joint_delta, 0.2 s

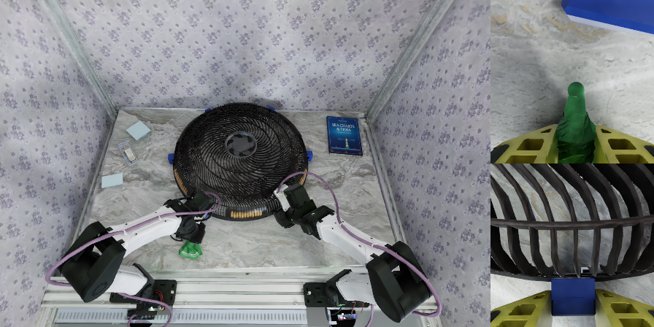R joints 31 78 36 -19 -1 -1, 261 -144 44, 42 26 -87, 54 -84 1, 27. L joints -40 84 41 -45 -1 -24, 177 168 15, 5 -1 -100, -25 -97 0, 20. Camera -92 4 968, 51 -1 -86, 2 -100 2

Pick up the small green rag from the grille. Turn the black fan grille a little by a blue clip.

R488489508479477460473 L502446523432499511480
